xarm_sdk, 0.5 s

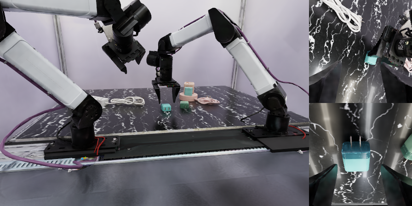R 303 4 47, 13 -1 -99, 3 -100 1, 65. L 205 165 219, 88 4 -47, 32 -78 54, 59. Camera -484 163 282, 95 -12 -30, -13 -99 0
right.set_servo_cartesian([303.2, 3.9, 47.0, 179.4, -7.6, 1.9])
right.set_gripper_position(638)
left.set_servo_cartesian([205.4, 164.6, 219.1, 131.3, -44.5, 60.8])
left.set_gripper_position(579)

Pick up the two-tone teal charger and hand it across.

right.set_servo_cartesian([311.6, 9.0, 21.3, 180.4, -8.6, 1.8])
right.set_gripper_position(640)
left.set_servo_cartesian([205.4, 164.5, 219.1, 131.2, -44.5, 60.8])
left.set_gripper_position(581)
